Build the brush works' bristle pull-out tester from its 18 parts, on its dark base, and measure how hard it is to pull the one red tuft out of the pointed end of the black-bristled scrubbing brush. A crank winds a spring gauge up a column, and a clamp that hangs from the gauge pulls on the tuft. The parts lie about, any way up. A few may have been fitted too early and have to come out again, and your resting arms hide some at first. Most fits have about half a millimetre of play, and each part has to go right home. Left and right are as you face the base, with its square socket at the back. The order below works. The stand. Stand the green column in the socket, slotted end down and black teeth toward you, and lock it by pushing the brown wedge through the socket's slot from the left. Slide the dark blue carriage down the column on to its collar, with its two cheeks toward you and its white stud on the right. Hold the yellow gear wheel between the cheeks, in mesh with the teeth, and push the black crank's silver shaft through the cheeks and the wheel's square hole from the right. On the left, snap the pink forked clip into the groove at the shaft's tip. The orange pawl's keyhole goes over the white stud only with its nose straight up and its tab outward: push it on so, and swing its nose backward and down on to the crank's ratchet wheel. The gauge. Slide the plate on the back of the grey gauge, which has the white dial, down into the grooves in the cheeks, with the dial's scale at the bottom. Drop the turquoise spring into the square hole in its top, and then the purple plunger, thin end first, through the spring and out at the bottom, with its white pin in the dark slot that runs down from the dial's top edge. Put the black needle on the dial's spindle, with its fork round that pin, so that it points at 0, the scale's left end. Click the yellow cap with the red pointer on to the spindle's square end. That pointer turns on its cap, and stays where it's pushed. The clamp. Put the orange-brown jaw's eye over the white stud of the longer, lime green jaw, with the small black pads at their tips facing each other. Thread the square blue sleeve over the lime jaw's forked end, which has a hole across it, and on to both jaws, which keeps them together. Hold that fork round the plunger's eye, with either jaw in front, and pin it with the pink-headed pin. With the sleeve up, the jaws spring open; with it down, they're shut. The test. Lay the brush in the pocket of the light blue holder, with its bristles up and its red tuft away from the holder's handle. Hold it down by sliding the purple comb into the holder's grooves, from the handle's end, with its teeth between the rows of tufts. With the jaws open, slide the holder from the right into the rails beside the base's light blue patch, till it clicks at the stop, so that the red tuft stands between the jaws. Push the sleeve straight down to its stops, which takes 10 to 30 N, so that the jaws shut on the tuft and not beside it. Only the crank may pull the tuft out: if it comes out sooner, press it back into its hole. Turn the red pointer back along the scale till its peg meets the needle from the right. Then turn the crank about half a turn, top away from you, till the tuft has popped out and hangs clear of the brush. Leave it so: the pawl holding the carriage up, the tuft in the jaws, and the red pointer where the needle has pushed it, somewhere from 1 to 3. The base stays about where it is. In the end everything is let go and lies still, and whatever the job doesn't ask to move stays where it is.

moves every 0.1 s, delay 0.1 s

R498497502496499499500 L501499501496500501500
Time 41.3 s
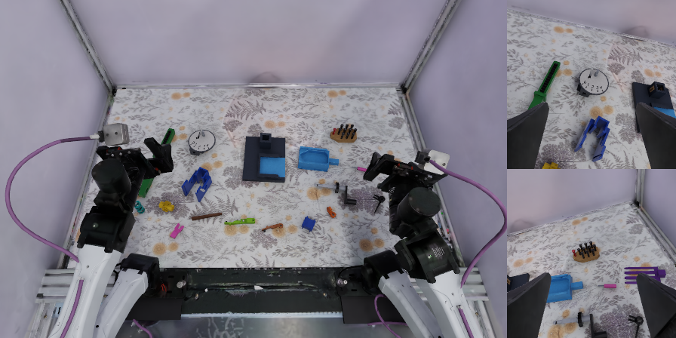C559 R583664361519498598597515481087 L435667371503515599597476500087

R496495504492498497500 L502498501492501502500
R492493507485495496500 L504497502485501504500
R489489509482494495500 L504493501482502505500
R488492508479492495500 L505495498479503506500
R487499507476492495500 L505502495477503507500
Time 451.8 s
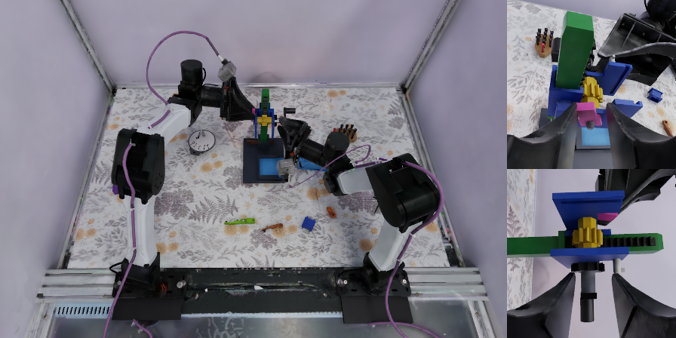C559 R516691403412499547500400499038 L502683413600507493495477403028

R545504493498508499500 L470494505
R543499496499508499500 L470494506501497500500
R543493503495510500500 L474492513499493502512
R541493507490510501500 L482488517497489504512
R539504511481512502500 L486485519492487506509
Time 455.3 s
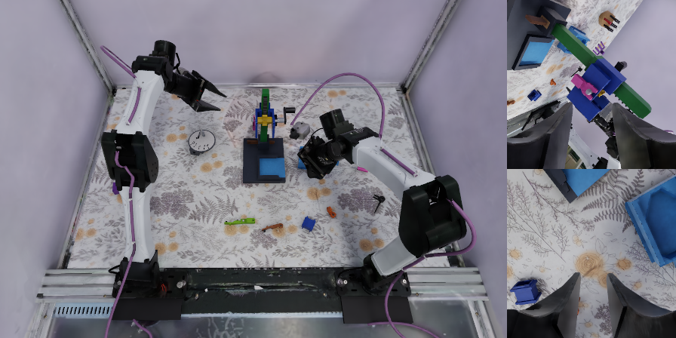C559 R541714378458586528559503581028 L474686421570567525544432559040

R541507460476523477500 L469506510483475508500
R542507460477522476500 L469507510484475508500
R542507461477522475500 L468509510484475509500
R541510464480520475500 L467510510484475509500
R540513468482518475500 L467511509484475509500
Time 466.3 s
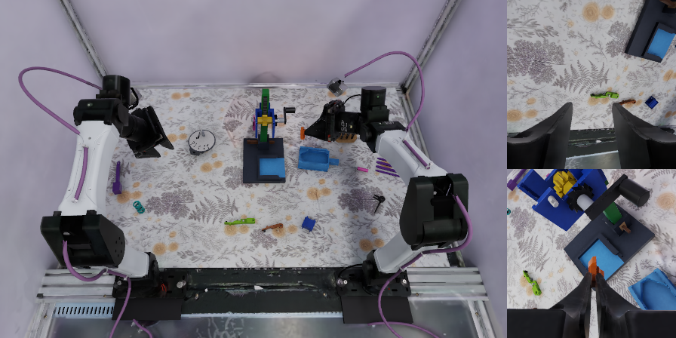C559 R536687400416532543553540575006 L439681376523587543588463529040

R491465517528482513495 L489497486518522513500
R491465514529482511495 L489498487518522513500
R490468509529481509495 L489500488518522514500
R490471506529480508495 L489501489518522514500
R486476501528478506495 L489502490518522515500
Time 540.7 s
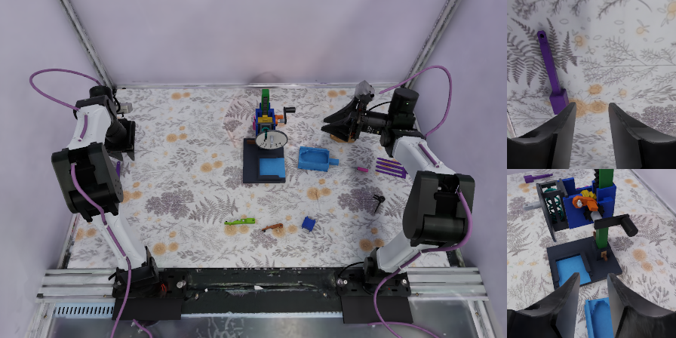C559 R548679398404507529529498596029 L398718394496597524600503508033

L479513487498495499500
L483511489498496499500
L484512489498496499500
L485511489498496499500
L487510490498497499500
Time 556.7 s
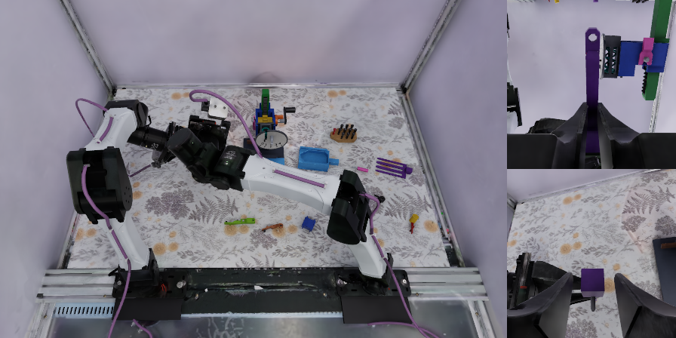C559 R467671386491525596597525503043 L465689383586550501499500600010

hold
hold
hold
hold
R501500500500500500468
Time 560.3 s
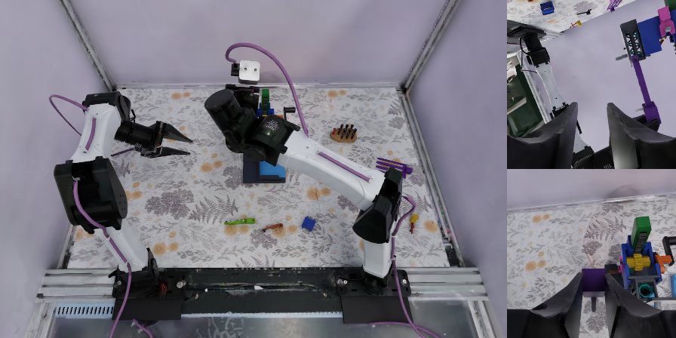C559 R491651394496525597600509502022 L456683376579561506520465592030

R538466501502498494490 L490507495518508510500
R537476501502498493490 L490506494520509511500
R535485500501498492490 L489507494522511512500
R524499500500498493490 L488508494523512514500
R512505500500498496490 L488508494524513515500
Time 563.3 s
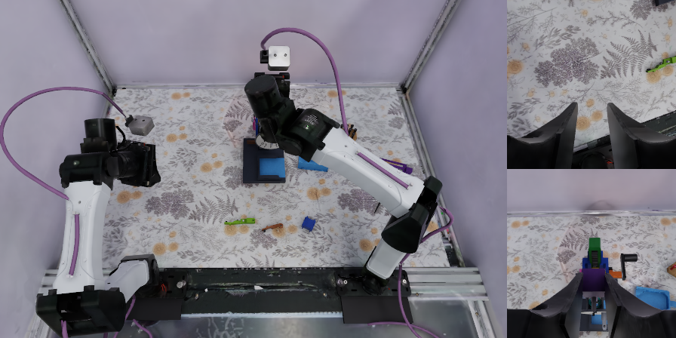C559 R507644395496523597600501504022 L435683360527578557595488471030

L488496516510503510500
L490496516508502508500
L491497516507501507500
L493496516506500505500
L493497516506500505500
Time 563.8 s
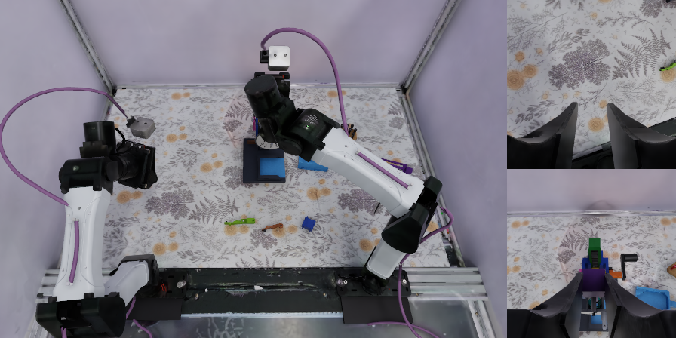C559 R507644395496523597600501504022 L433683360524577559594496467030

L494497516506499504500
L494497515506499504500
L495496514505499503500
L496497511504499502500
L498498507
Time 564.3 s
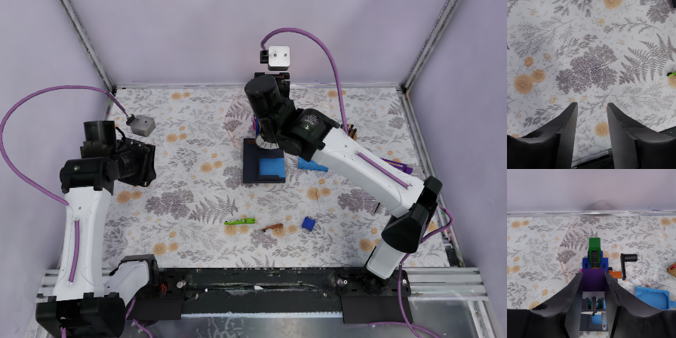C559 R507644395496523597600501504022 L432682362522575562595500467030

L499500504
hold
hold
L501502499
L501501498
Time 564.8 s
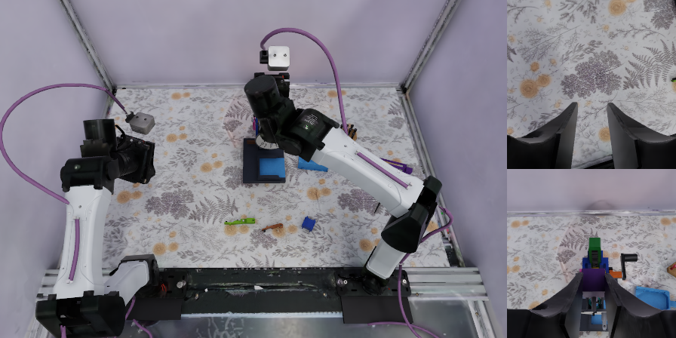C559 R507645395496523597600500504022 L431682364521574564595502468030

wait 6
R501502500
R502504500
R502505500
R501504500
R501500500
R501498500502500503490
R501497500502500503490
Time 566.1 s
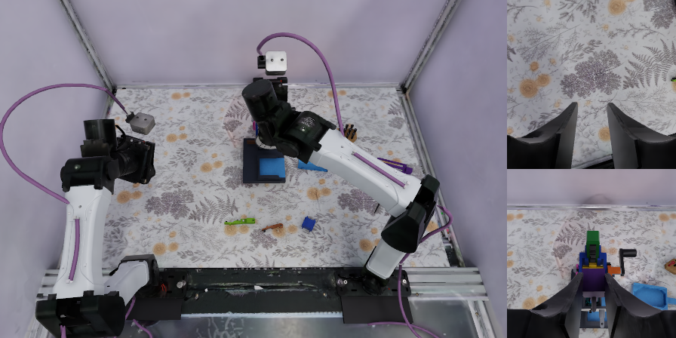C559 R507649395497525597600497504022 L431682364521574564595501468030

R501494500503500504490
R501495500503500504490
R501497499503500504490
R502495499503500503490
R502493498504500504490
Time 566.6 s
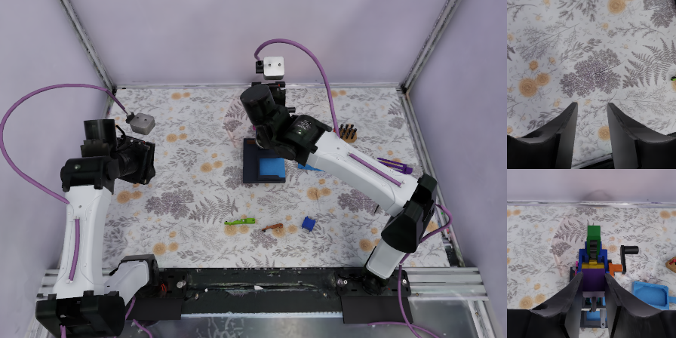C559 R506653396497526596600496504022 L431682364521574563595501468030

R502492498504500504490
R502492498504500504490
R504491498504500503490
R504490498505500504490
R504489497505501504490
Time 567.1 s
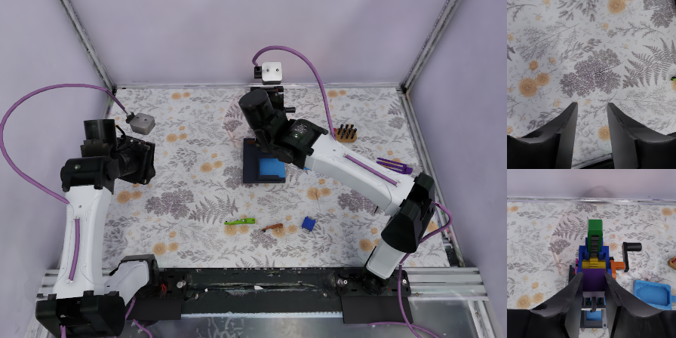C559 R506657396497526596600495504022 L431682364521574563595501468030

R504488497505501504490
R504487498505501504490
R504488497505501503490
R505489497505501503490
R505488497505501504490
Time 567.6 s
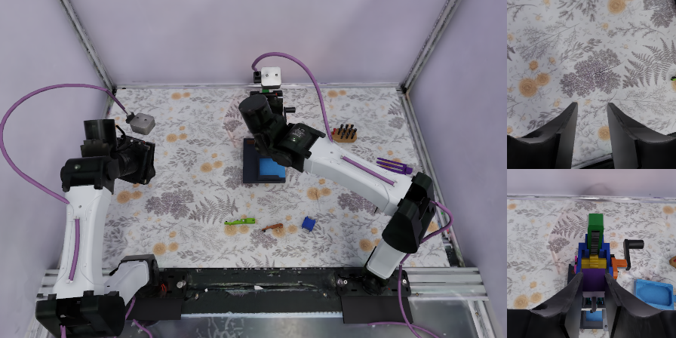C559 R506661396497526596600495504022 L431682364521574563595501468030

R505487497505500504490
R504486497505500504490
R504487497505500504490
R504487497505501504490
R504489497504501504490
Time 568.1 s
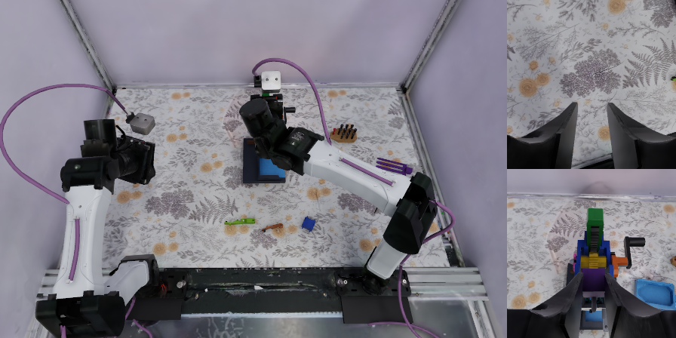C559 R506663396497526597600495504022 L431682364521574563595501468030

R504490497504501504490
R504490497504500504490
R504493497504500503490
R503494498504500503490
R503491498504500503490
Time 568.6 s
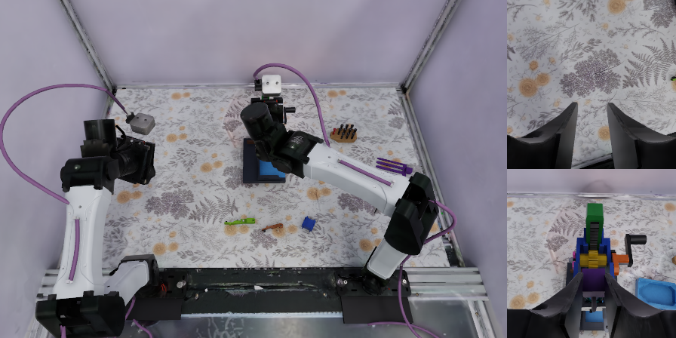C559 R506666396498525597600495504022 L431682364521574564595501468030

R503488498504500504490
R503486497504500503490
R503485497503500503490
R504485497503500503490
R504485497503500503490
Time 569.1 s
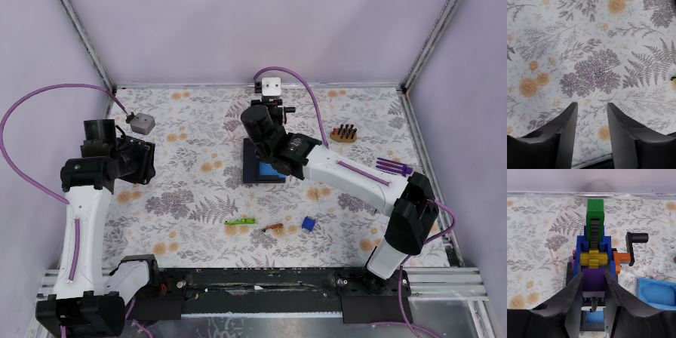C559 R506667396497525597600496504022 L431682363521574564595501468030

R503485497503500503490
R502488498503500502490
R501494500
hold
R499503500
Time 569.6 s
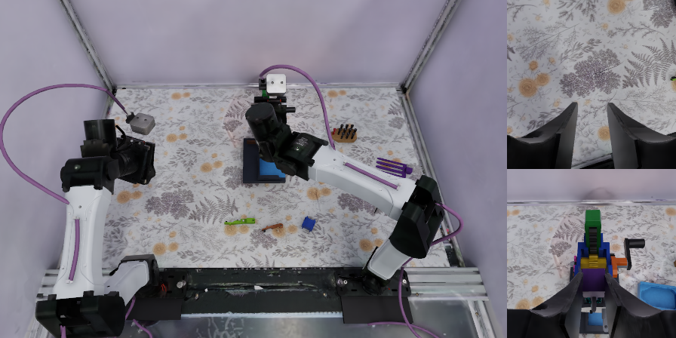C559 R507662396496522598600499504022 L431682363521574564595501468030

R500503500
R500503500
R500503501
R500503501
R500503501
R500503501
R500502501
R500502501
R500502501
R500502500
hold
R500502500
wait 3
R500505500
R500507500
R500509500
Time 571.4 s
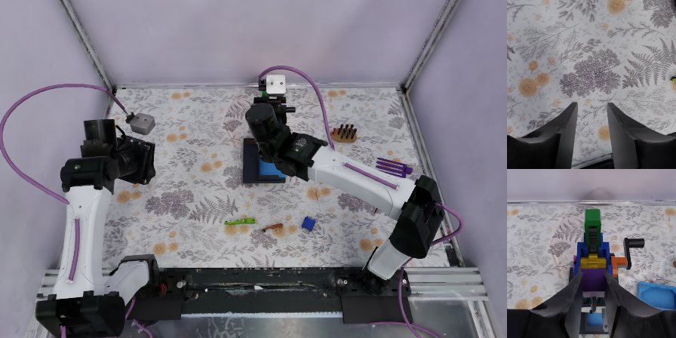C559 R507663396497522598600498504022 L431682363521574564595501468030

R500509500
R500510500
R500500500500500500490
hold
hold
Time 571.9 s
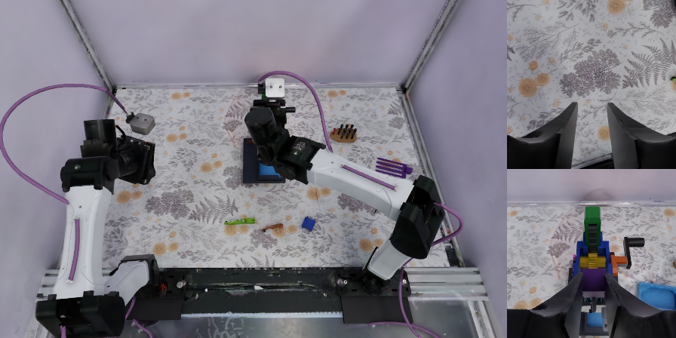C559 R507664395497520598600498503022 L431682363521574564595501468030

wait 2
R500500501499501500490
hold
R500501501
R500502501
R500501500
R501502500
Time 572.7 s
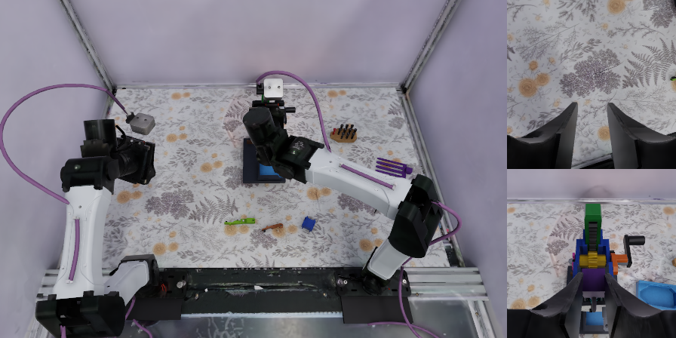C559 R507665395498521598600497503022 L431682363521574564595501468030

R501503500
R501505500
R501506501
R501507501
R501508501
R501509501
R501509501
R500509501
R501508501
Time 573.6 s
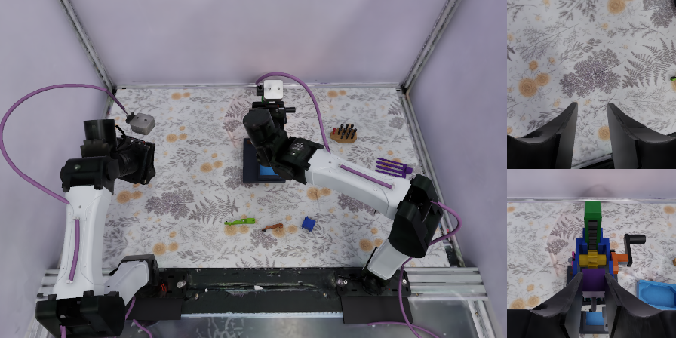C559 R507666395498521598600497503022 L431682363521574564595501468030

R501509501
R501509501
R501509501
R501507501
R501506501
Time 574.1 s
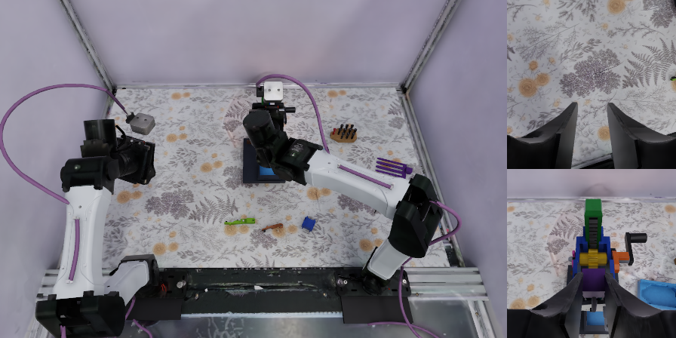C559 R507667395498521598600497503022 L431682363521574564595501468030

R501506500
R501506500
R501505500
R501502500
hold
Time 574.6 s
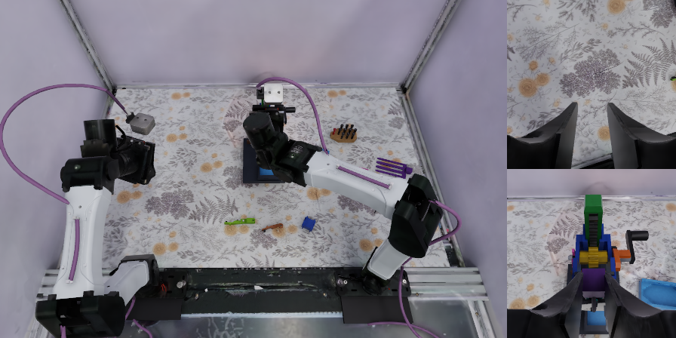C559 R507669395498521598600498503022 L431682363521574564595501468030

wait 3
R501500500
R502502501500499500490
R502503501
R501502500
R501501500
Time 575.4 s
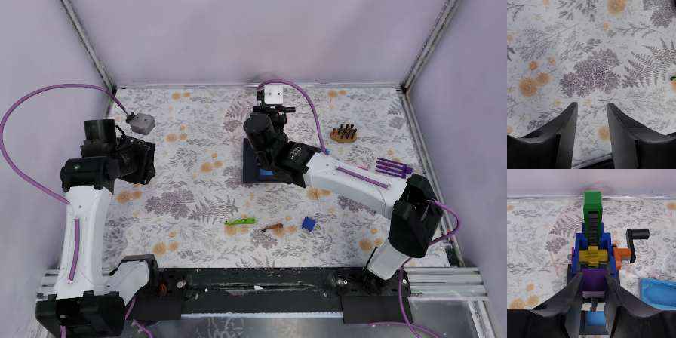C559 R507670395498521598600498502022 L431682363521574564595501468030

R501501500
R501501500
R501501500
R501501500
R501502500
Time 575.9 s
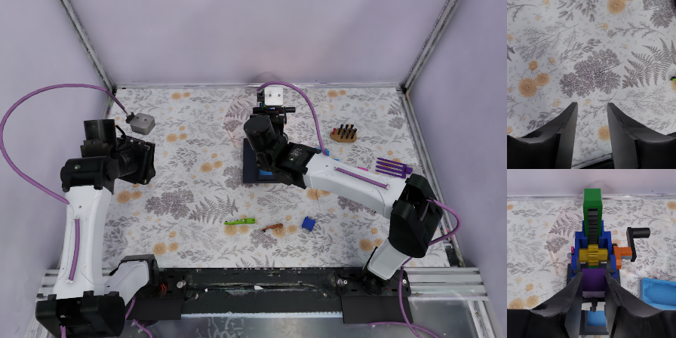C559 R507671395498521598600498502022 L431682363521574564595501468030

R501502500
R501502500
R501502500
R501503500
R501502500
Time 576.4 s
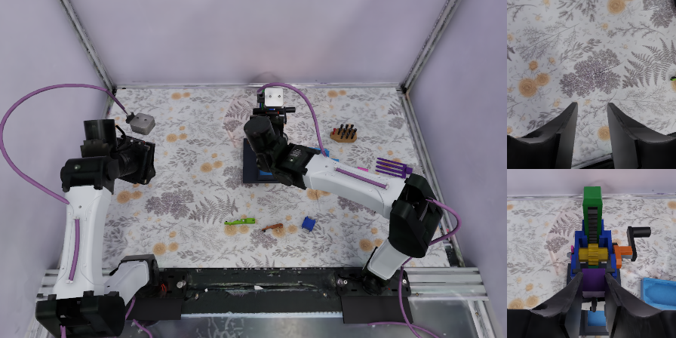C559 R507672395498521598600498502022 L431682363521574564595501468030

R501502500
hold
hold
hold
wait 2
R500500500500500500524
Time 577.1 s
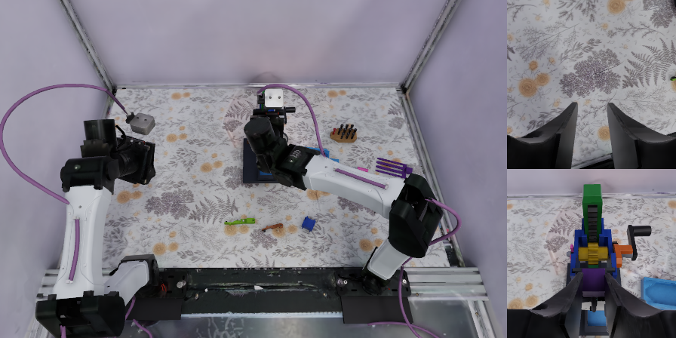C559 R507672395498521598600498502022 L431682363521574564595501468030

R499500500501500500524
R499500499501500500520
R497499499
R496495495
R496493490
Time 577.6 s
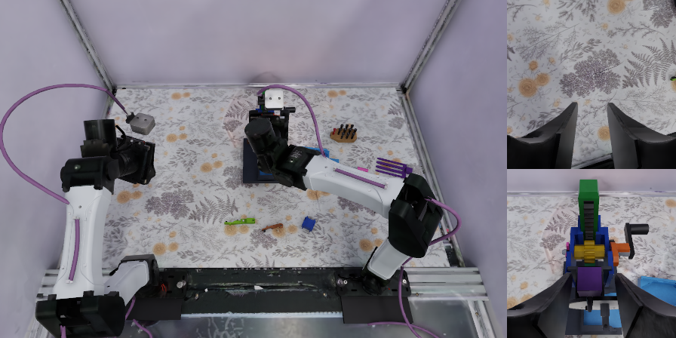C559 R508674396499521598600496502045 L431682363521574564595501468030

R496491480
R497489472
R506483465499500499500
R518481464496502496500
R535489475491504491500
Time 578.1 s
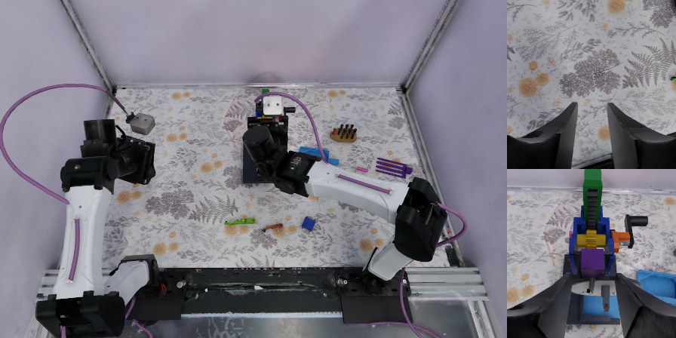C559 R508673389498522598600494504045 L431682363521574564595501468030

R544497486489504487500
R538500493489503488500
R539503497488503489495
R537505498487501489495
R531503497488499491500
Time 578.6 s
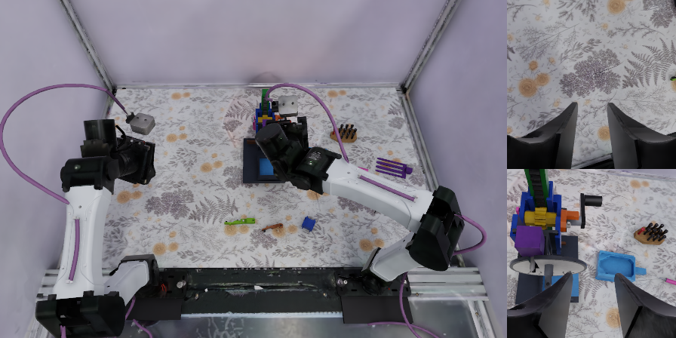C559 R524675386509533594598478499042 L431682363521574564595501468030

R532503497487498491500
R533505496485498491500
R530505496486498492500
R531507495484498492500
R531507494483497493500
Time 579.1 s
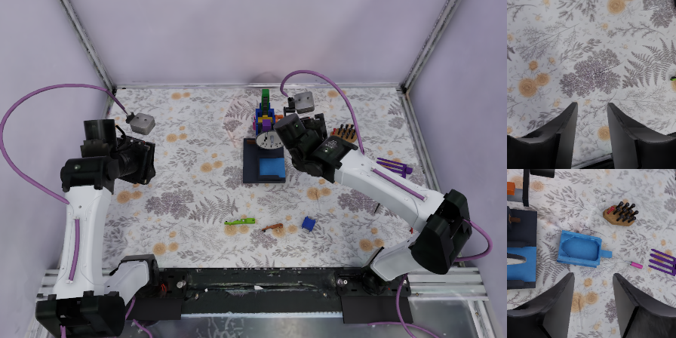C559 R539680387518547586593464500040 L431682363521574564595501468030

R528505494485497494500
R530505493484498496500
R530506491483497496500
R526505491484498497500
R528507490483498498500
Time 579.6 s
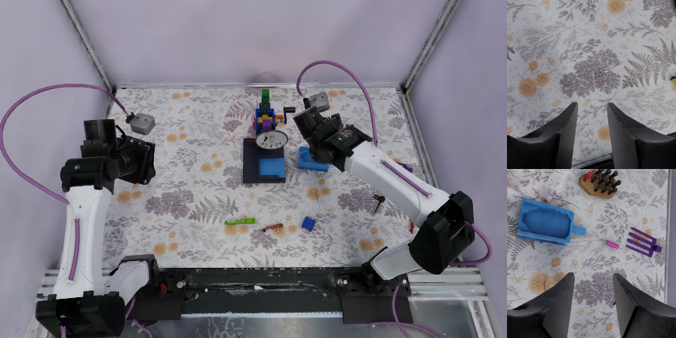C559 R554687387526562574589456506040 L431682363521574564595501468030

R528508489482498499500
R524508490484498500500
R525510489482498501500
R524513489481497502500
R520512490482497503500
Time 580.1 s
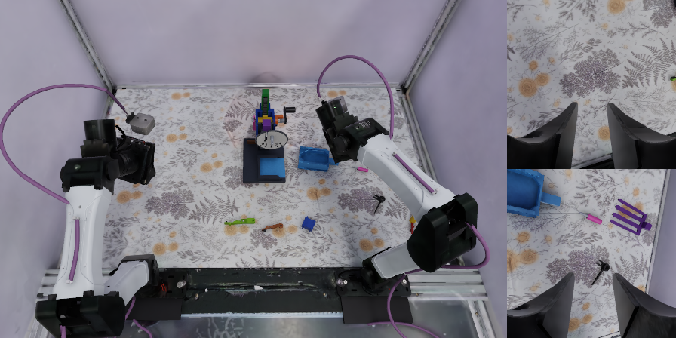C559 R568692384530575559588454513040 L431682363521574564595501468030

R522515490481498504500
R521518489479498506500
R517514490482498506500
R518516489482498508500
R518518488482498510500
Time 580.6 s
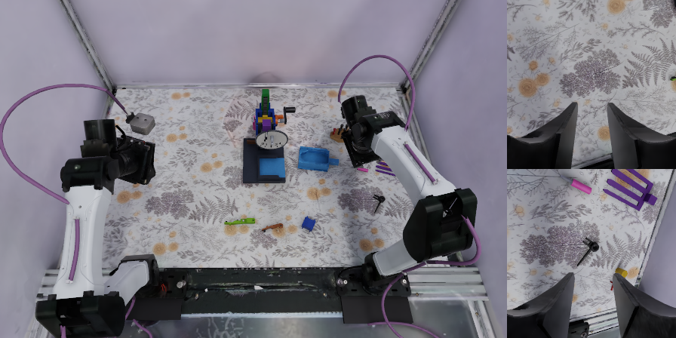C559 R582700380530587539590460519040 L431682363521574564595501468030

R514515490484498510500
R517519489483499511500
R515521488483499514500
R511517490486498513500
R513521490487500515500
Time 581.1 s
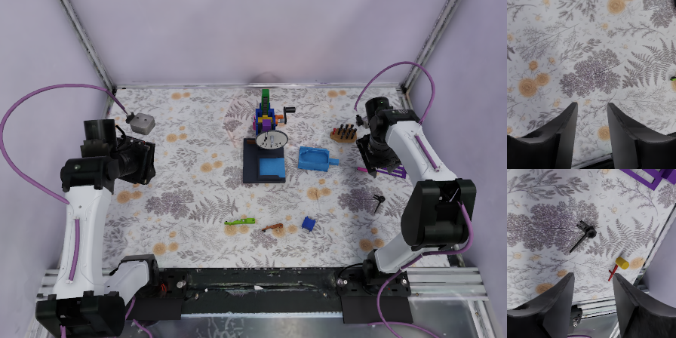C559 R592708375522595520594474522040 L431682363521574564595501468030

R510523490488499515500
R509526490489499516500
R506527490490499515500
R500525492492499513500
R496523495495498511500
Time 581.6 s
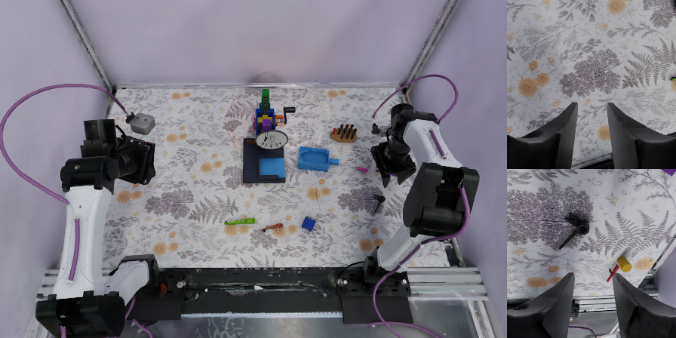C559 R601716371510599507597489520040 L431682363521574564595501468030

R495519498497498509500
R495517499498499508500
R494511500498499506500
R493511501498499506500
R493511500498499505500
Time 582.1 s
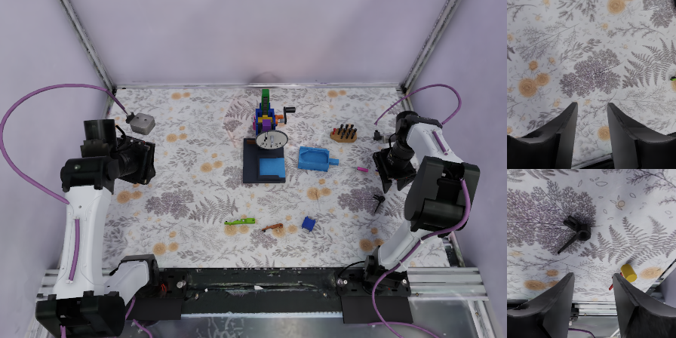C559 R602722370504600504598495520040 L431682363521574564595501468030

R493513499498499505500
R493514498498499505500
R493512499498499505500
R493509500499500505500
R492506501499500504500
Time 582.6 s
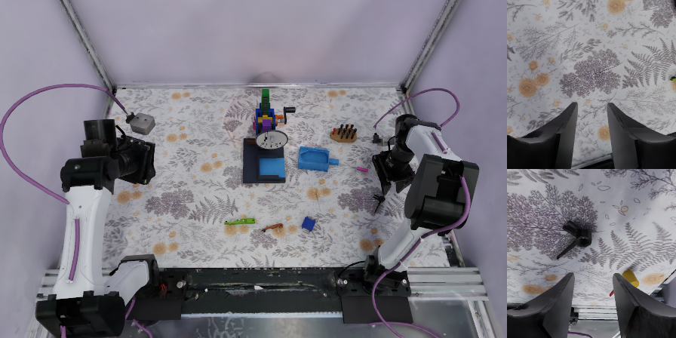C559 R603725370503600503598496521040 L431682363521574564595501468030

R492505500499500504500
R492504500498500504500
R492504499498500504500
R492503499498500504500
R494501499499500503500
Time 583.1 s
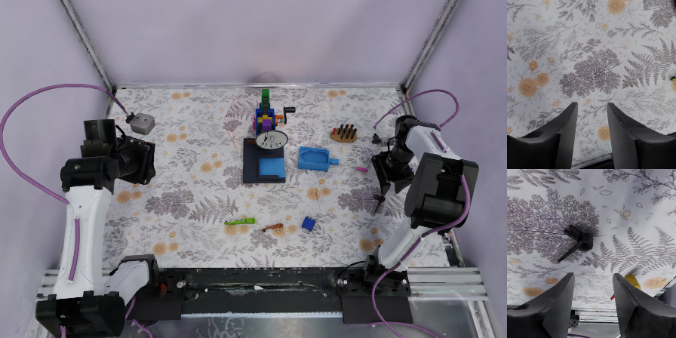C559 R602726370501600503598498521040 L431682363521574564595501468030

R496499500
R498499500
hold
hold
hold
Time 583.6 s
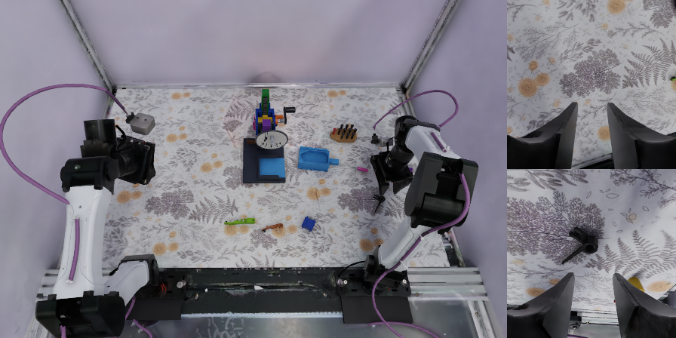C559 R601727370499600503598500521040 L431682363521574564595501468030

R499507499499500502500
R498514499499500504500
R498519499498500505500
R498518499499500504500
R500516500
R501514501
R501513502
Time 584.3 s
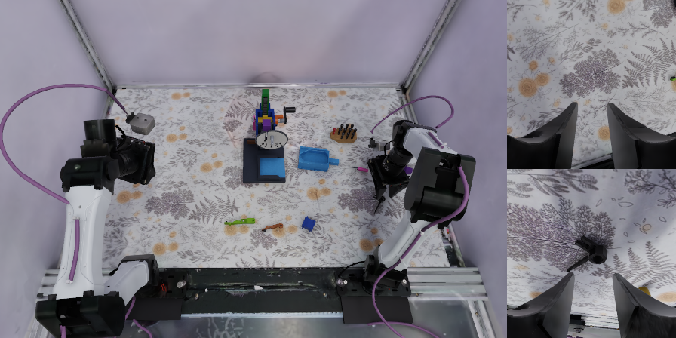C559 R600731369494600499598506520040 L431682363521574564595501468030

R502513502
R502513501
R502513501
R501511501
R502510501
